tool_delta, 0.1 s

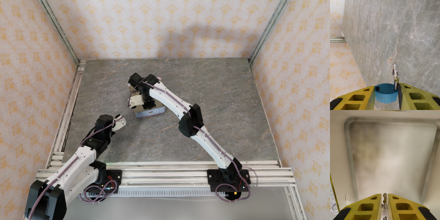R -91 892 537, -8 98 17, -27 -18 95, 4. L -293 865 427, -21 59 78, 38 78 -49, 23. Camera 955, 0 87 49, 100 0 0

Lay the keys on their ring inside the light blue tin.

R506512509493505501496 L500500500500500500489
